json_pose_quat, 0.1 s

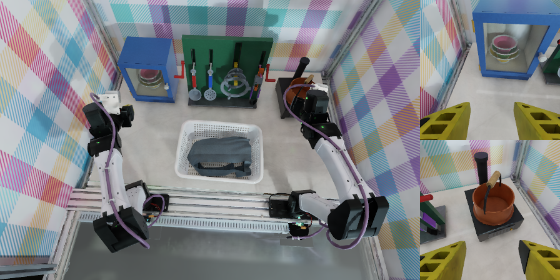R 355 -314 250, 84 -24 -49, -27 -96 0, 54. L 297 385 251, 90 8 -42, 9 -100 0, 44. Camera -182 30 944, 46 2 -89, 5 -100 0
{"right": {"position": [0.355, -0.314, 0.250], "rotation": [0.069, 0.856, -0.118, 0.498], "gripper": 0.054}, "left": {"position": [0.297, 0.385, 0.251], "rotation": [0.024, -0.843, -0.038, -0.536], "gripper": 0.044}}

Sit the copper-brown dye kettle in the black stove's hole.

{"right": {"position": [0.345, -0.306, 0.261], "rotation": [0.056, 0.837, -0.087, 0.538], "gripper": 0.055}, "left": {"position": [0.296, 0.385, 0.251]}}
